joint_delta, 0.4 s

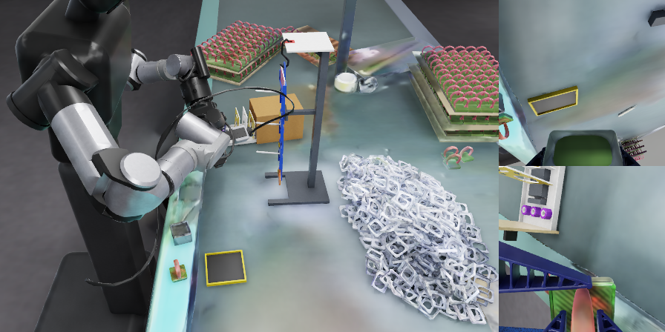R joints -50 -57 59 -116 -82 40 -50, 303 23 168, 10 74 -66, 30 -66 -69, 21. L joints -2 30 -14 -130 55 71 -34, 300 37 158, 31 -65 -69, 95 14 29, 44. Camera 384 -1032 962, 1 78 -63, 100 -2 -1

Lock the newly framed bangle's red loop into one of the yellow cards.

R504450481466459503484501 L500499500498502498500487
